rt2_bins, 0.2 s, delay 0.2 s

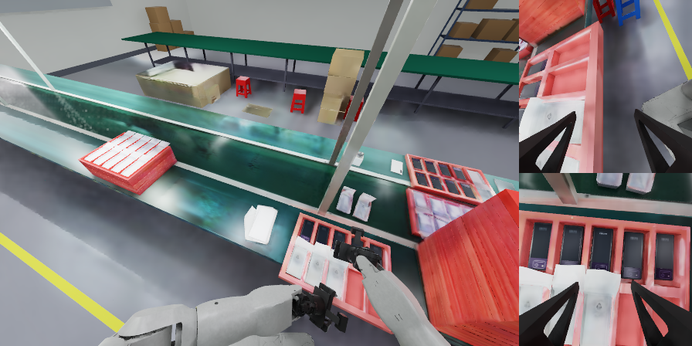R 431 -316 108, 46 -17 -87, -34 -94 1, 79. L 247 -222 31, -2 -75 -66, -83 38 -41, 88. Base. Camera 157 59 883, 69 0 -72, 0 -100 0

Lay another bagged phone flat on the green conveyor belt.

0 119 131 114 129 131 126 29 128 128 128 128 128 128 3 128 128 128
